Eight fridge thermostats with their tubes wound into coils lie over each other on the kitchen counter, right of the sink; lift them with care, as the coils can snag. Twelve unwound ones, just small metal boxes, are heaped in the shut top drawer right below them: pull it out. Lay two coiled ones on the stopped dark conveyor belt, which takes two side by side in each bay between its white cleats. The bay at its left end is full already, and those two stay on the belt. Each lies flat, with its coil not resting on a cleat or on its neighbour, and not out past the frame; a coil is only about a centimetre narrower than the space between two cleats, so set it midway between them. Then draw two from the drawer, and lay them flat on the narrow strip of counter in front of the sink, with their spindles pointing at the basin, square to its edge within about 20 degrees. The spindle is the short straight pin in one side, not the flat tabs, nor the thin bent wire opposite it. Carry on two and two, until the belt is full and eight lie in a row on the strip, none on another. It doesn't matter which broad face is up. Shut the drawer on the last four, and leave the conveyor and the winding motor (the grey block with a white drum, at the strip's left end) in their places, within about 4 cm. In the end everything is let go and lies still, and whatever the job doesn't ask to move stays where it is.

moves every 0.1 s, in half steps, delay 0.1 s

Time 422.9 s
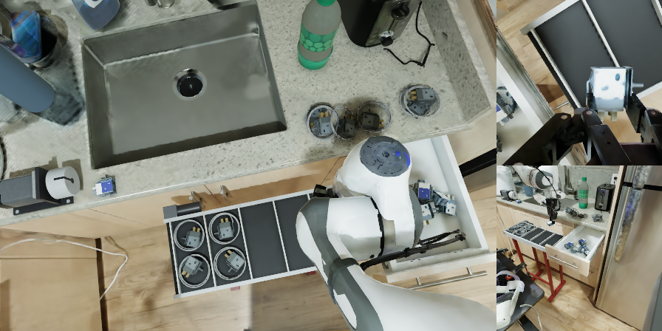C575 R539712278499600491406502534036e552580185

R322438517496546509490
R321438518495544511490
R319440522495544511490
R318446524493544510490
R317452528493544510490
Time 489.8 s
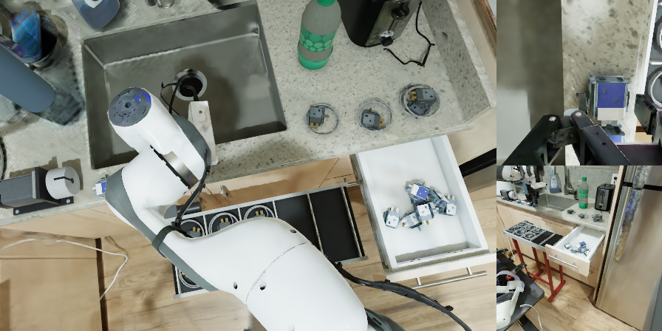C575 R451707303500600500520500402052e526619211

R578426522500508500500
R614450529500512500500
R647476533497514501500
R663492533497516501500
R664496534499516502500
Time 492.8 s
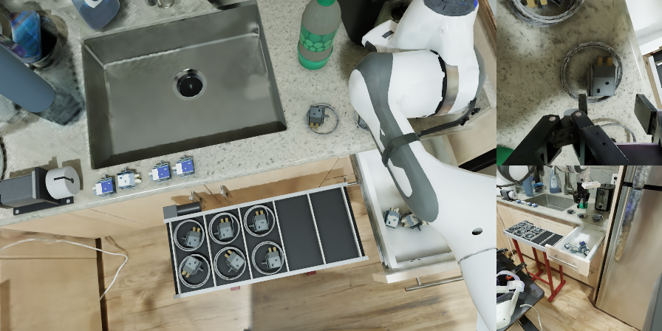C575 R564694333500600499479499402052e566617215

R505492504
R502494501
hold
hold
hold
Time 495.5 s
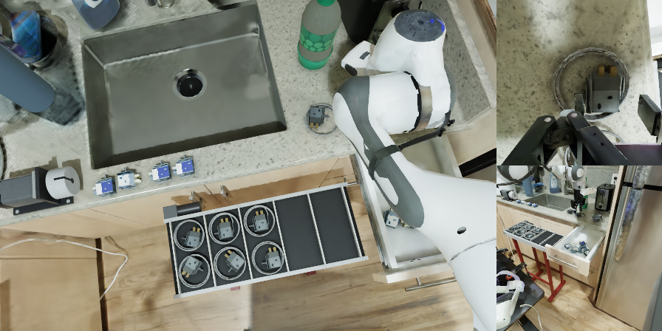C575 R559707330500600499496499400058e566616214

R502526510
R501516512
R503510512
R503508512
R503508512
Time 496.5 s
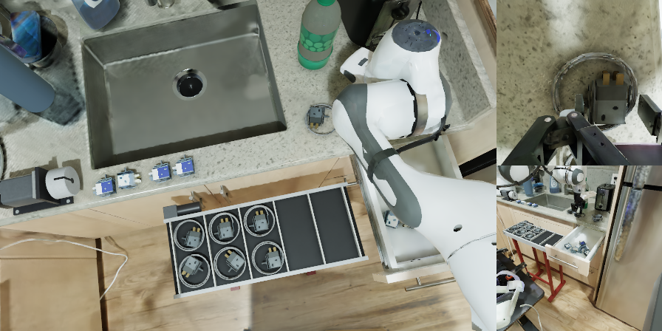C575 R559710331500600500497500400058e567618215

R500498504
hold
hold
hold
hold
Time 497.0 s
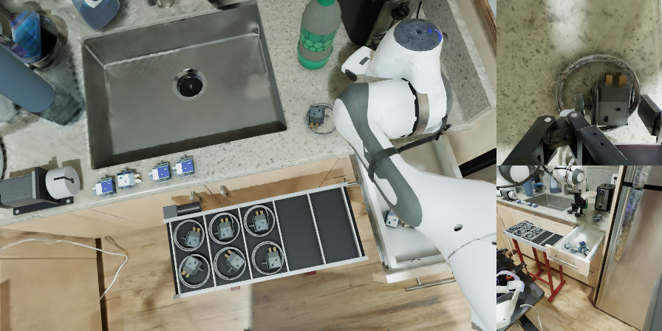C575 R560710332500600501497501400058e567618215

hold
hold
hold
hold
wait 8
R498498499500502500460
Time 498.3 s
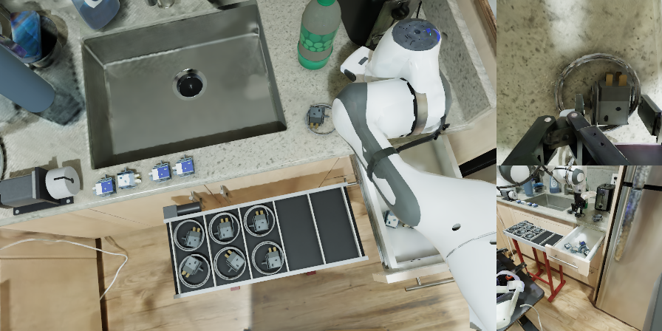C575 R560710332500600500497500400058e567618215

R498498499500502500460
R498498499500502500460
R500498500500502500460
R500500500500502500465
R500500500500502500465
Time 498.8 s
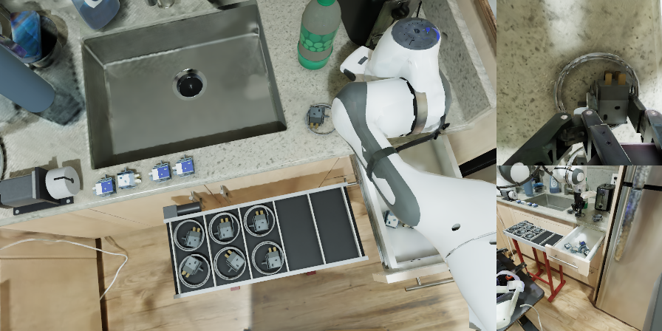C575 R559710331500600500497500400036e567618215

R500486500500502500465
R500472500
R500454496
R499438493
R493416473500504500490
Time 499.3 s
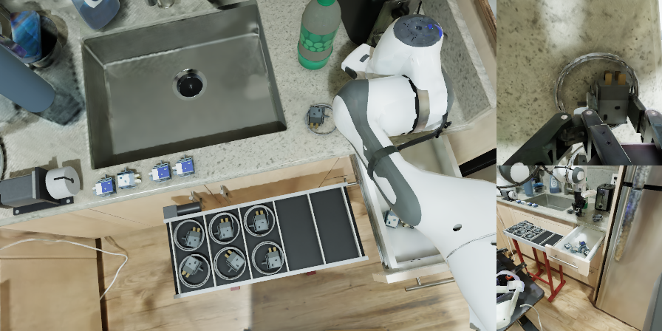C575 R560708332501600500496500400036e566617214

R487400455499506502490
R470408414499524502490
R456424373498540504490
R445446335498556504490
R441462309501564503490
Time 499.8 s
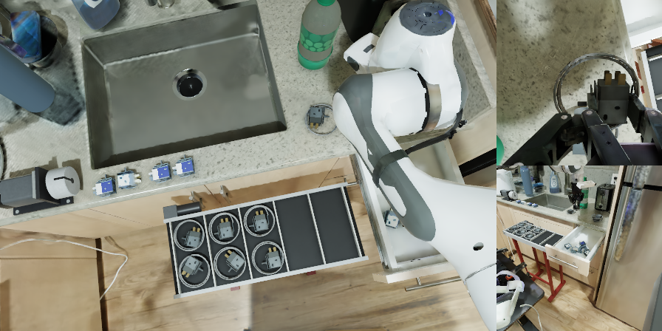C575 R556693326501600501484501401036e566605208

R438494297501572503490
R436518290502576501490
R436554300503578499490
R438582315503576499490
R437602332504574500490
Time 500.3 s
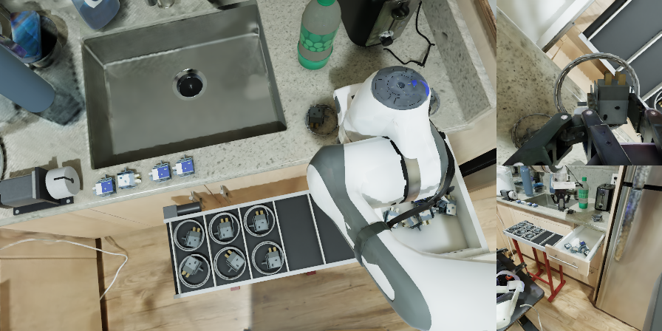C575 R543695298500600500443500418036e562584190

R435610346504574502490
R437612356504574502490
R439610363506572501490
R442602371506570501490
R446598377505566498490
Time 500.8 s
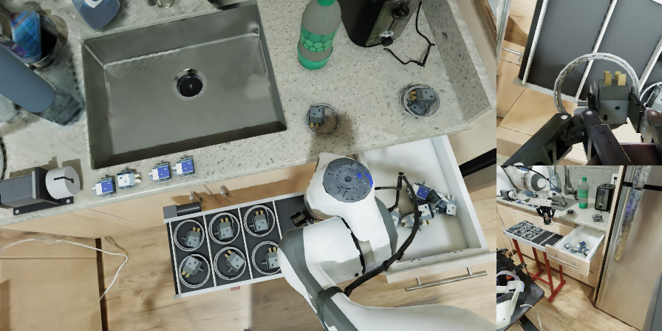C575 R527719272499600500410500456036e556580186

R461588401505552498490
R472586426505538498490
R486578454504522500490
R497574472504512502490
R500560485504506502490
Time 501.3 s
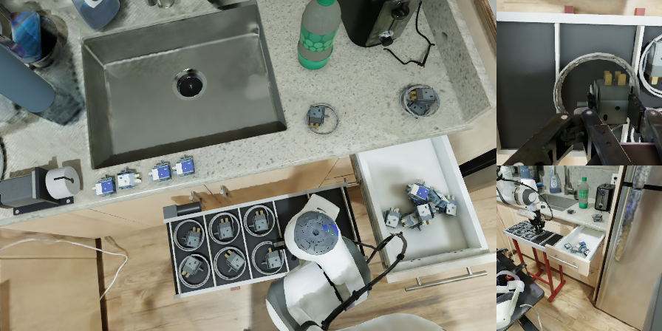C575 R521735260501600502402501479036e551583189

R500550489
R498530490
R494516493
R494504495
R494500495
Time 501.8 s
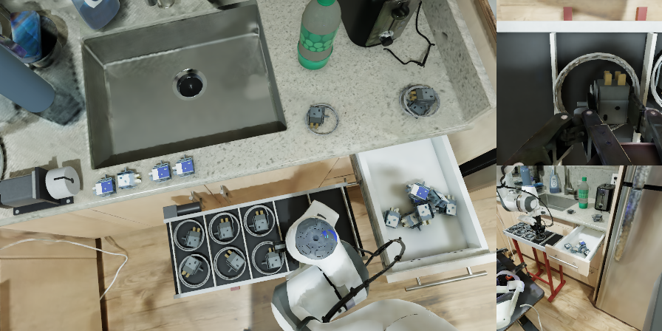C575 R522742259501600502402501481036e551587194

R495498496
R496500494
R497500492
R498500490
R500500491
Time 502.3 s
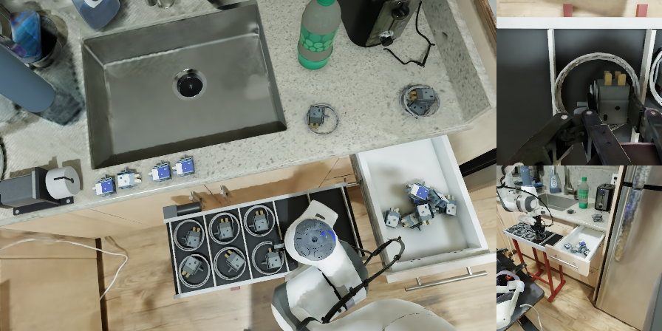C575 R521741259501600503402501480036e550587194

R501500492
R500498496
R501496498
R503496499
R502496501
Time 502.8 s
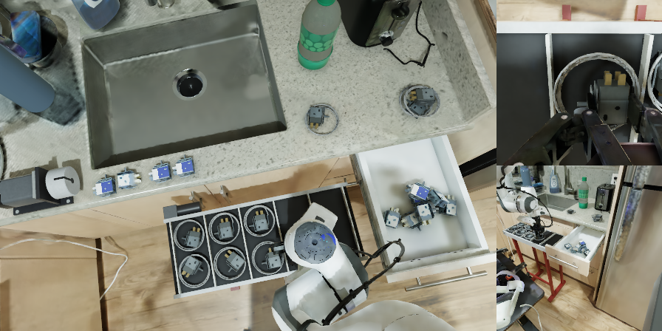C575 R521742258500600503402501480036e550587194

R502496501
R502496501
R502496501
R502496501
R503496499
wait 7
R500504496498500499490
R499508493
R499514488496500500490
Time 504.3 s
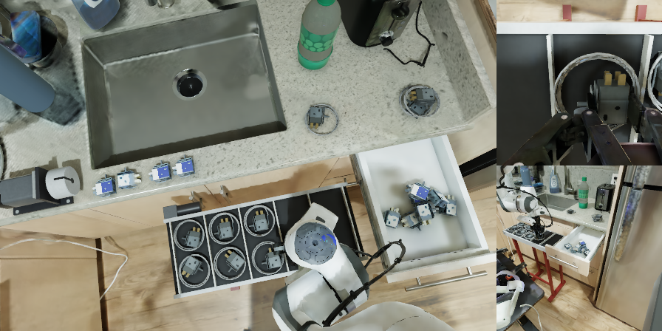C575 R521742258501600503402501480036e550586193

R499518487
R499518488494500499490
R498520490
R496518494
R497516497
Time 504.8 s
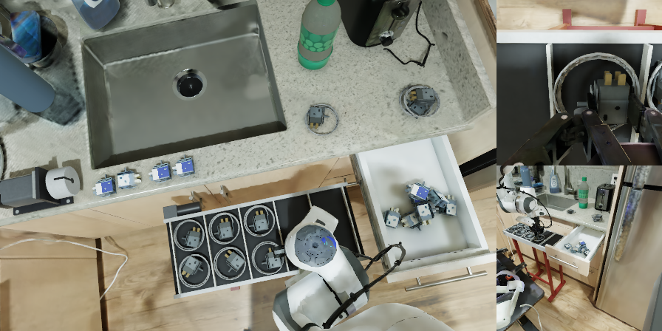C575 R521743256501600502402501480036e550586193

R496514498496500500516
R496514500496500500516
R496514500496500500516
R496514500496500500510
R496490500
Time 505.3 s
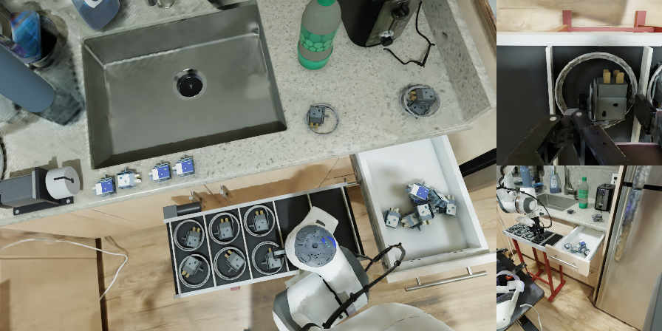C575 R522743255501600501402501480052e551586193

R494466504
R508426517502502501500
R523392528
R558376552511502500500
R584372571515504500500
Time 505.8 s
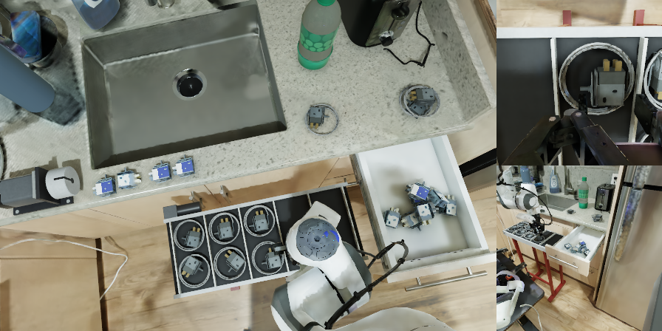C575 R524733260501600502402501482052e553583189

R605378584517504501500
R611386589517504501500
R609394595518504504500
R603398599518504504500
R600406604518504504500
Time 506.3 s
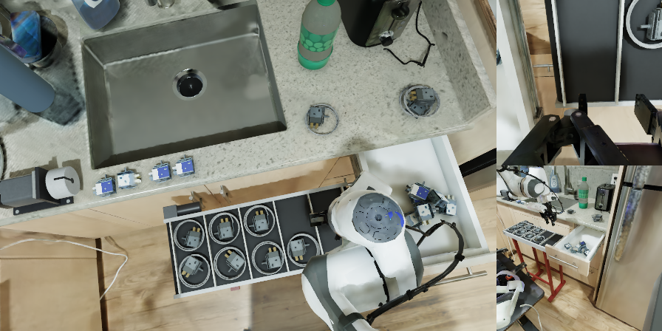C575 R546713278501599515401503487052e559577179

R599410608518504504500
R599418617518504504500
R603426623519504506500
R603440632519504506500
R604452641519504506500
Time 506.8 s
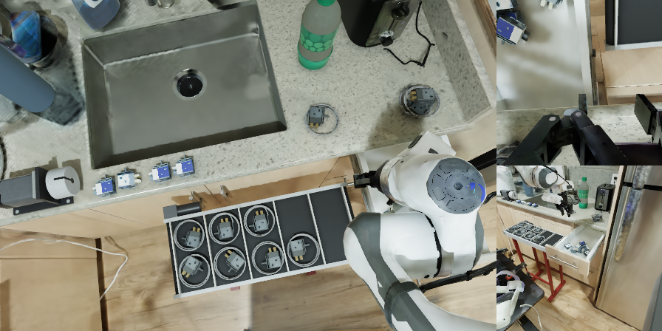C575 R565697296502596527400504492052e563577179

R602466649519502506500
R602476655518502508500
R598482658518502508500
R596486657518502508500
R583488642516502507500
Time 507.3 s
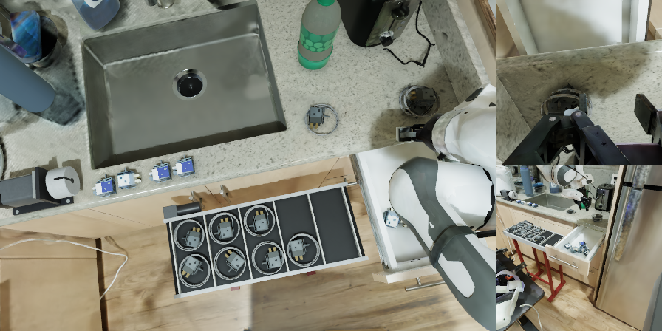C575 R585689320502592539400503497052e571584188

R570492628515500507500
R549494601510498507500
R532496580508498506500
R515498555505498504500
R502500536503496503500
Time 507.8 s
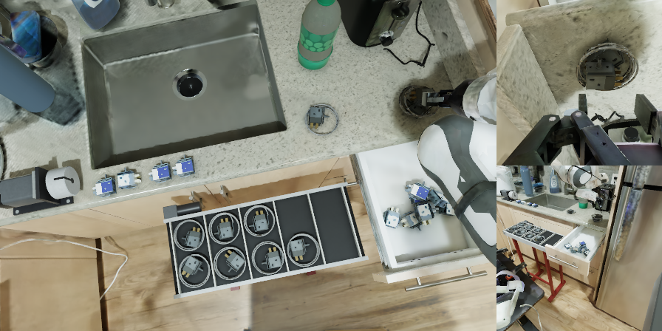C575 R599687337501589546400502500052e578595197

R494502524
R492502518
R489500515
R489502515
R490502513
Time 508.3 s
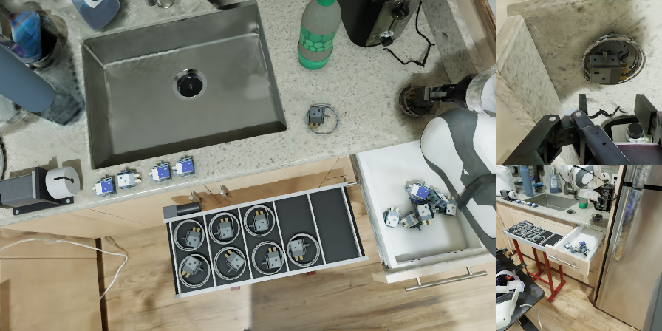C575 R599687339501589546400501499052e578597199

R493502510
R498502505
hold
hold
R503498497
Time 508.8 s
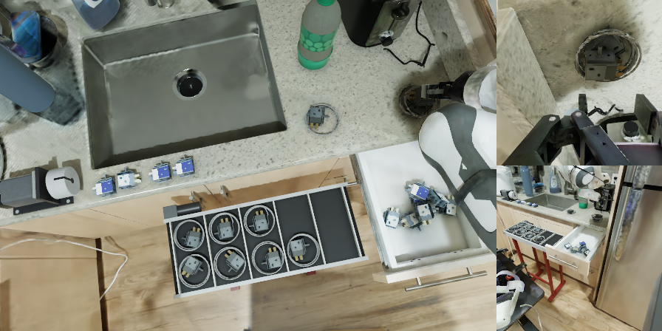C575 R598687341499589546400500497052e578598200

R503498497
R502500496
R502500496
R502500496
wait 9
R499502493
R500506491
R500514491
R499522493
R498530504
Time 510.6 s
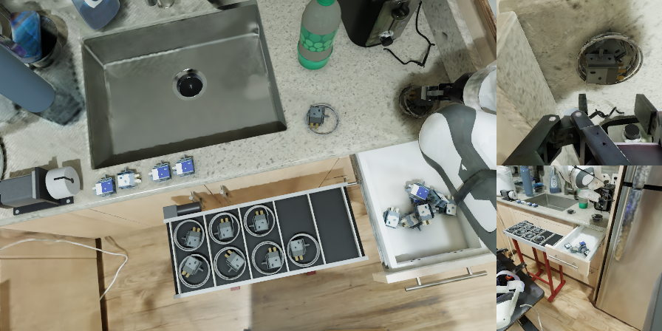C575 R598689340499589545400500497052e578599200

R498538514
R499548526
R501556538
R504556545506502501500
R506554551507502499500
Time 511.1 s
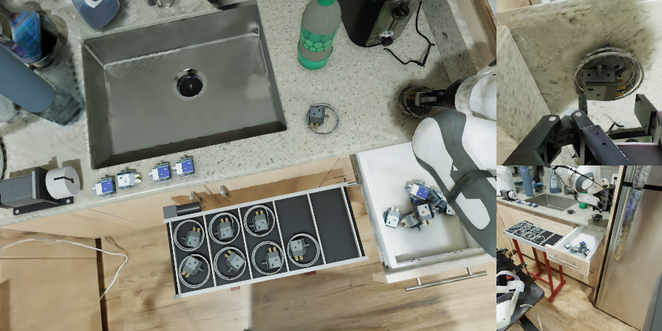C575 R597696340498590544400500497052e578602202

R507546549507502499500
R506538544507502499500
R507524538507502499500
R509514533507502499500
R509508528506502496500
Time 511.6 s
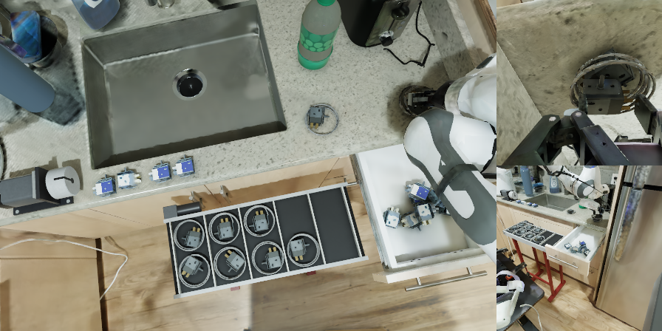C575 R597703344498590544400499497052e579607206

R508504526506502496500
R507504523505502498500
R507504523505502498500
R508504521505502498500
R507506518
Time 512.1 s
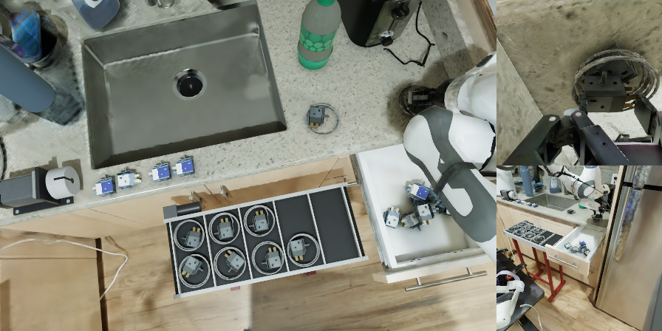C575 R597703345498589545400499497052e579608207

R505506513
R501504507
hold
hold
hold
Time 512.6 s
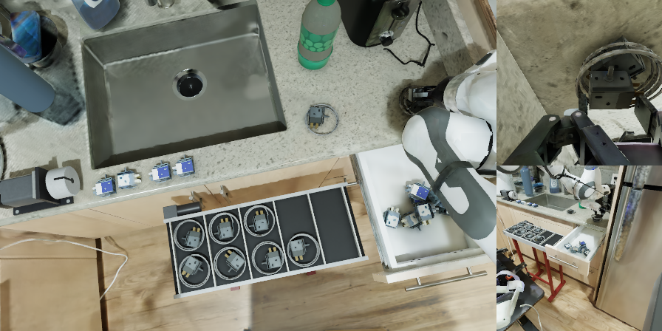C575 R598703347500588547400501498052e579610208

hold
R499500497500500500460
R499500497500500500460
R500500496499500502460
R501502494497500501461
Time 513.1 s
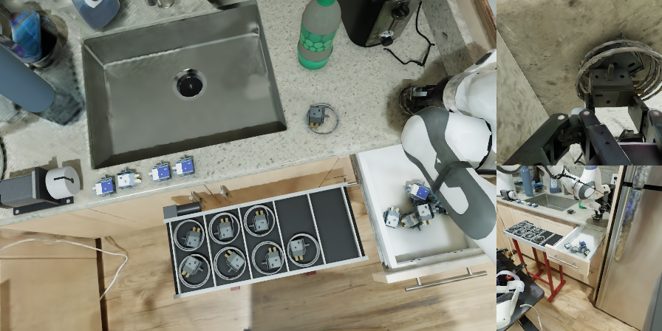C575 R598703347500588547400501498040e579610208

R501488494497500501461
R501474494497500501461
R500456489
R498436484
R485424465497502501490
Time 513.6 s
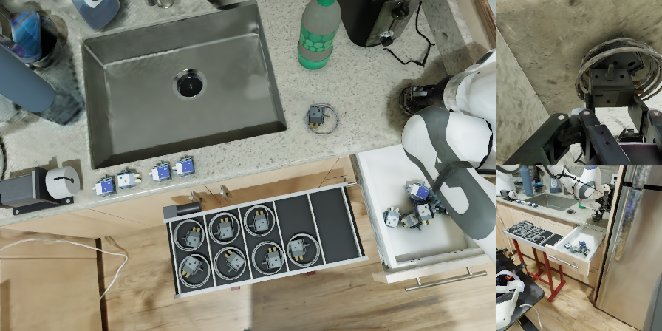C575 R598702348500588547400501498040e579609207

R473418444497506501490
R443442407495512502490
R418464375493520501490
R396482350494526499490
R388490334496530498490
